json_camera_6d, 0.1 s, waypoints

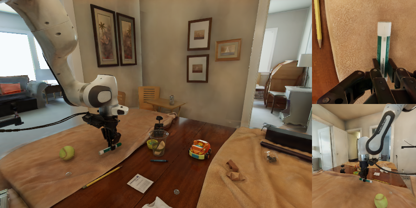R -217 210 743, 0 97 24, -75 -16 64, 19. Camera 445, -1 -96 -27
{"arm": {"position": [-0.217, 0.210, 0.743], "rotation": [-0.656, 0.180, -0.733, -0.755, -0.157, 0.637], "gripper": 0.019}}

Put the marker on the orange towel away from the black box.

{"arm": {"position": [-0.215, 0.218, 0.753], "rotation": [-0.656, 0.209, -0.725, -0.755, -0.174, 0.632], "gripper": 0.000}}
